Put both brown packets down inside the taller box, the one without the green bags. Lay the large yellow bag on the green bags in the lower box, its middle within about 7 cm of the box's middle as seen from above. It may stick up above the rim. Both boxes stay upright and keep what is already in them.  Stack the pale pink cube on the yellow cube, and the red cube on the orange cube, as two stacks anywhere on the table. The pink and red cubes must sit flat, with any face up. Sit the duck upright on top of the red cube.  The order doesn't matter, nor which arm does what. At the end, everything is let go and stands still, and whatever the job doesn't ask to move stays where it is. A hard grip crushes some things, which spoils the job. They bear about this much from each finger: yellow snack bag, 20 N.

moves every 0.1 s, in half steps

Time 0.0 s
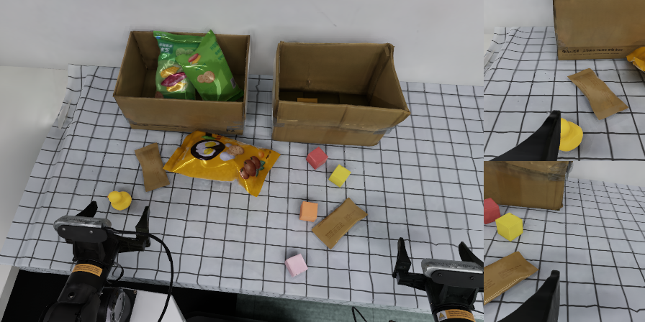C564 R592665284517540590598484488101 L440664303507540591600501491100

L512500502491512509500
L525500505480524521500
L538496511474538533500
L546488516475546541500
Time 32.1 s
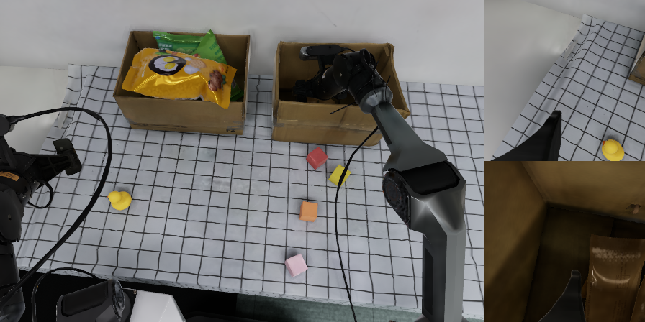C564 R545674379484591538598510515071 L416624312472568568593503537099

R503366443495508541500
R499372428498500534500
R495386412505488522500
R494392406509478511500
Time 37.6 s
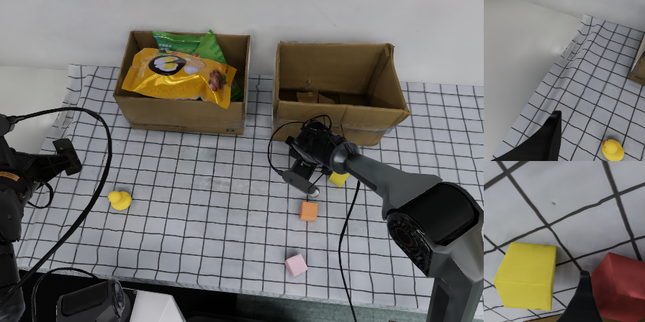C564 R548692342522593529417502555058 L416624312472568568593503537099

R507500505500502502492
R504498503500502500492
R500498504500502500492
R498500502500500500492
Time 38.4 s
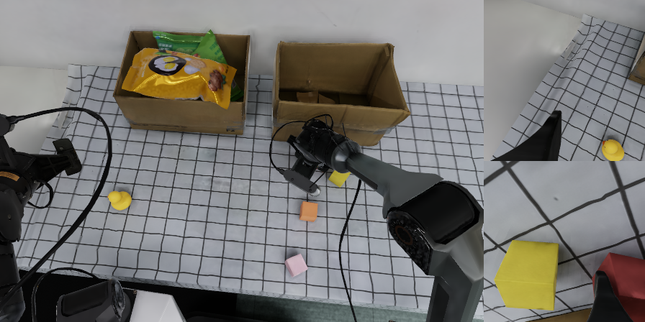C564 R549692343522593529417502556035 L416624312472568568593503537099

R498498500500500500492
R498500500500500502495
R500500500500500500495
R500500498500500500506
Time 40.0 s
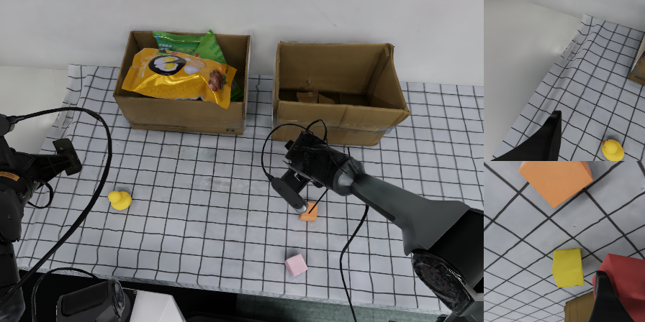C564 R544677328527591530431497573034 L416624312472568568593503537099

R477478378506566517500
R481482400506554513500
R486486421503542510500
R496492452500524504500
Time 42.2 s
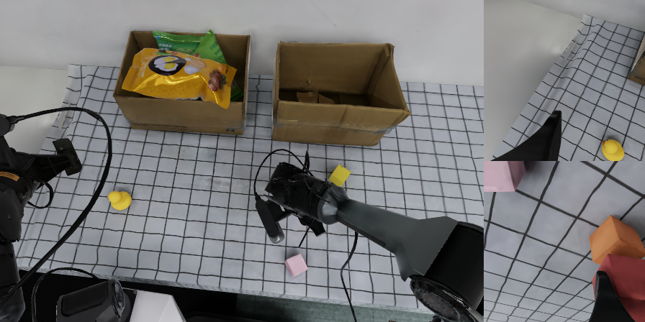C564 R540680307536592515462500592033 L416624312472568568593503537099

R499518504
R499514506
R499510506
R497510506
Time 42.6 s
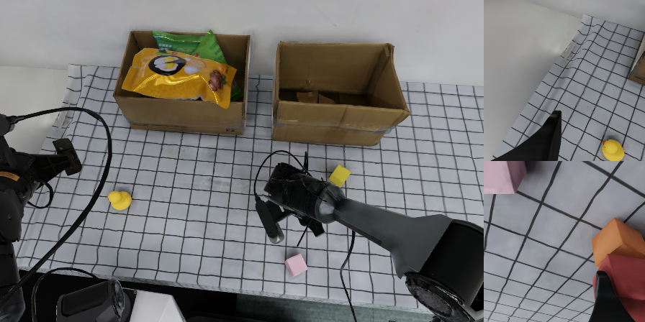C564 R541681307537592514462501592033 L416624312472568568593503537099

R497508506500500502528
R497508506500500502528
R497508506500500502516
R497508506
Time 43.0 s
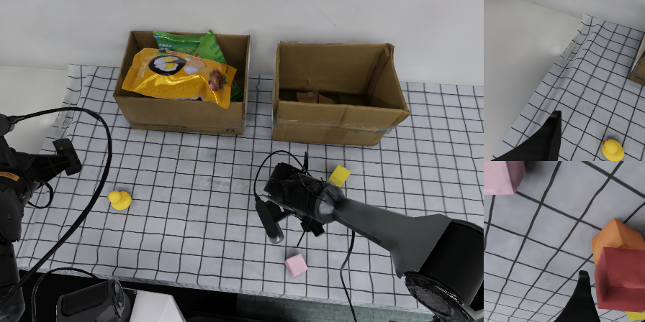C564 R540682307537592514462501592060 L416624312472568568593503537099

R497506506
R499504504
hold
hold
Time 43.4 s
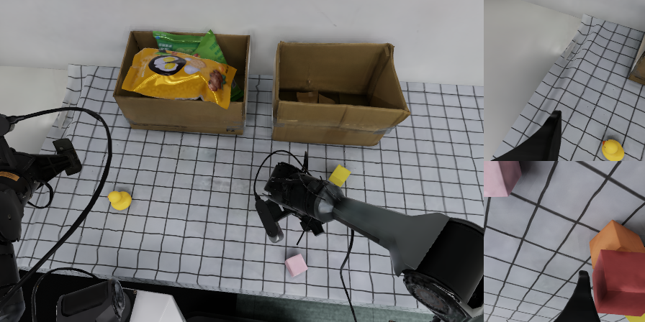C564 R540682307536592514462501592060 L416624312472568568593503537099

hold
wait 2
R494472499505498507500
R488444498510498513500
R482436486500492530500
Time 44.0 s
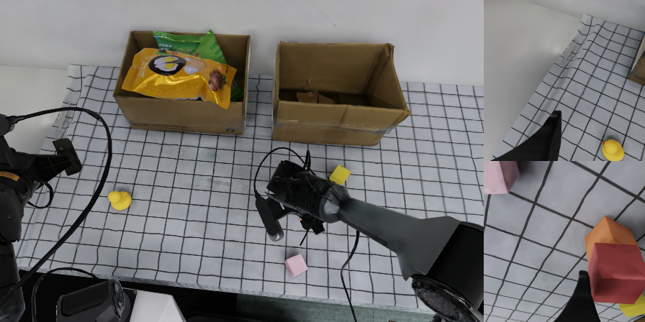C564 R539678308532593516462497592060 L416624312472568568593503537099

R481440474487488544500
R476472436475480556500
R472502407467474561500
R471530379462482565500
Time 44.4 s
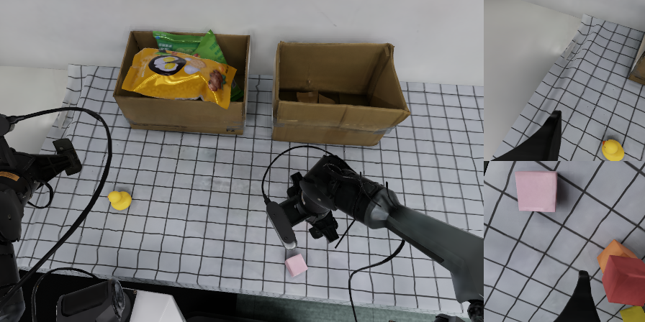C564 R536674297502600504455498589060 L416624312472568568593503537099

R471544369460492565500
R478540388468504554500
R481530412477510541500
R488512451489508524500
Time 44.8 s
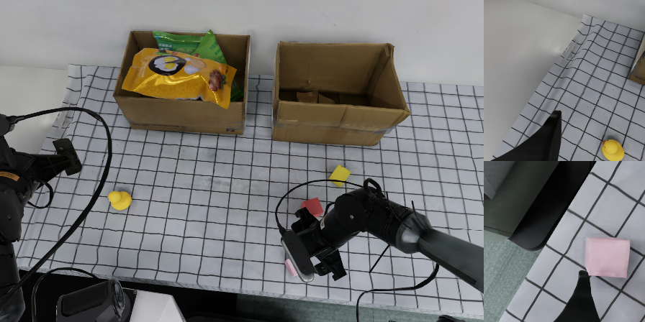C564 R534681280476596486456502590060 L416624312472568568593503537099

R491502479496504513500
R497498494499500506500
R500498496
R501498496
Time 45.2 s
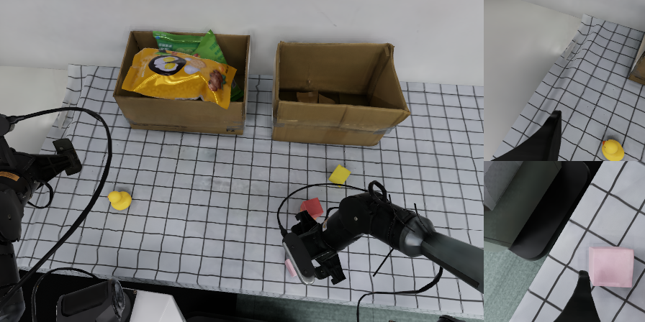C564 R533682279471594485458501591060 L416624312472568568593503537099

R501498494
R501498496
hold
hold
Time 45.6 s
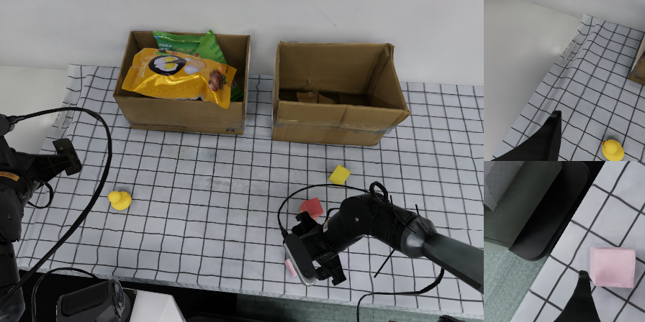C564 R533681278470594485458501591060 L416624312472568568593503537099

hold
R498522498500502500500
R496542499
R494556499500504500500
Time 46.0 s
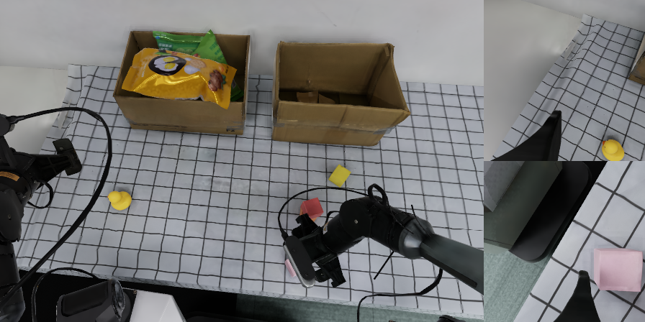C564 R533683278470594485458501591060 L416624312472568568593503537099

R492558501502504500500
R492546501
R492536499500502500500
R494524497
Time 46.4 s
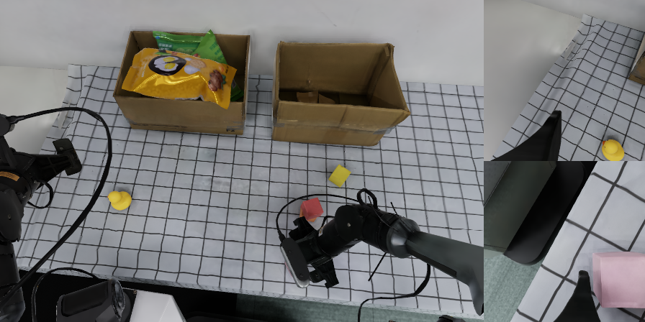C564 R532691278469594487462500592060 L416624312472568568593503537099

R495518495
R497512494500500498495
R498510496500500498495
R498508496498500498492
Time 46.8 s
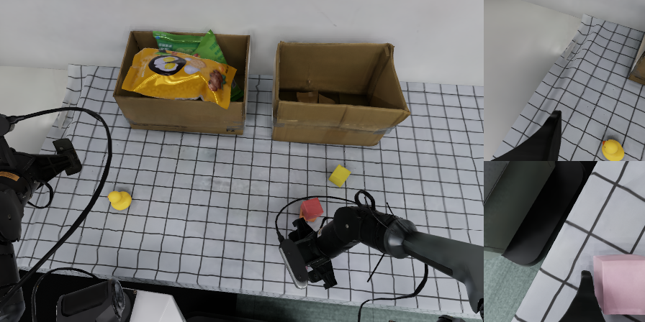C564 R532692278468594487462500592055 L416624312472568568593503537099

R500506496498498498492
R500506496498498498492
R500504496498500498492
R498502498500500498492
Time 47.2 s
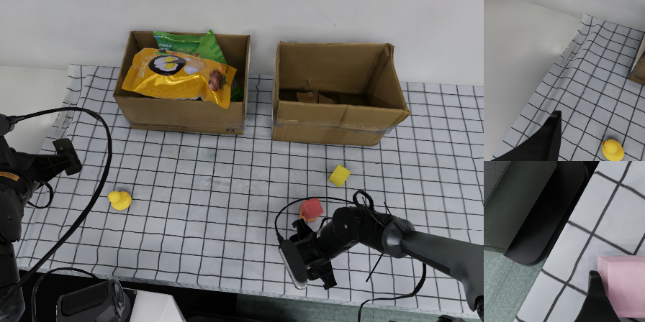C564 R532693278469594487462501592044 L416624312472568568593503537099

R498502500500500500492
R500500502500500500492
R500500502502500500492
R500500502502500500492
